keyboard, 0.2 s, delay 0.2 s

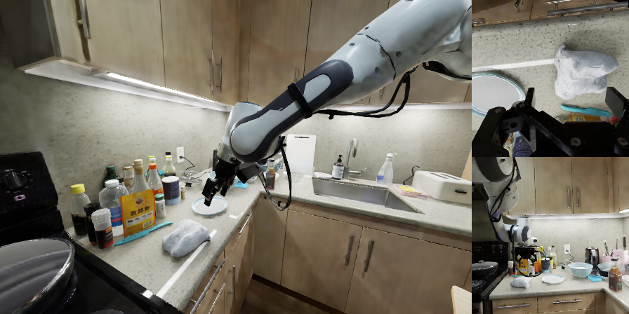R -68 264 498, -30 94 13, -50 -4 -87, 87. Camera 434, 1 21 98, 100 -3 0

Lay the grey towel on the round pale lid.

> a15 r3 s7
